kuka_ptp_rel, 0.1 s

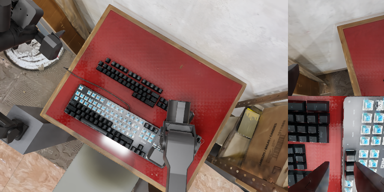R joints 25 99 83 -71 0 113, 295 -172 124, 4 3 -100, -100 -2 -4, 23. L joints -4 80 83 -49 -1 10, 381 289 270, 69 -3 -73, -18 -98 -13, 86. Camera 292 -84 890, 8 6 -99, 53 -85 0

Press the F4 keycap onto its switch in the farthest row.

R: GRIP(22.6)
L: PTP_REL {A1 -2.28, A2 5.04, A3 3.85, A4 -2.49, A5 0.12, A6 4.53}
L: GRIP(86.0)
